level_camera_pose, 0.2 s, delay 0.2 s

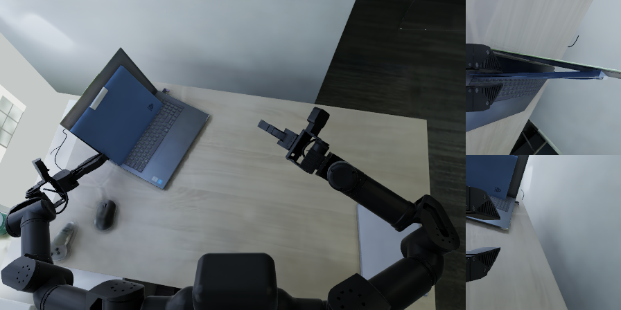R 92 1010 499, -50 57 65, 71 70 -6, 41. L -510 1144 442, 64 32 70, 71 -60 -37, 17. Camera 1228, -2 93 37, 100 2 0
R523752375450557565571570494041 L372786360564532570571440463017

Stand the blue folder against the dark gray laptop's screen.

R523752375450557565571570494042 L371776353564532570570439463037
